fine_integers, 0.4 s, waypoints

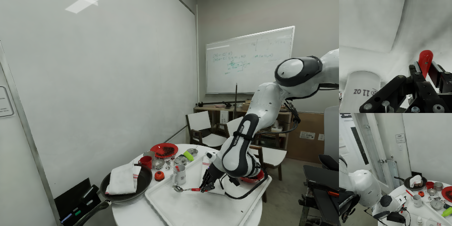R 617 -27 63, 47 23 -85, -43 90 1, 16. Camera 405 559 647, 54 -81 -25, -84 -54 -6
61711,-2733,6316,-5756,25320,1720,1594

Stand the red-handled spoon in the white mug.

59020,-4007,9655,-4402,26888,1147,0
